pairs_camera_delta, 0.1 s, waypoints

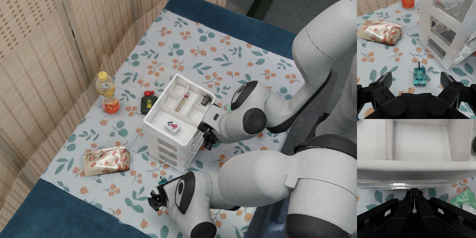R 100 56 1359, -31 16 94, 51 -81 30, 1. L -40 224 1296, -31 -19 93, 90 -37 23, 85. Camera 1327, 0 -50 -87

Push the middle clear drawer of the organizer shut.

R: position x=-7 y=+1 z=+9 rotation rx=+0.2 ry=-0.4 rz=-1.0 grip=-1 | L: position x=+14 y=+0 z=-15 rotation rx=+0.5 ry=+0.8 rz=+0.5 grip=-1
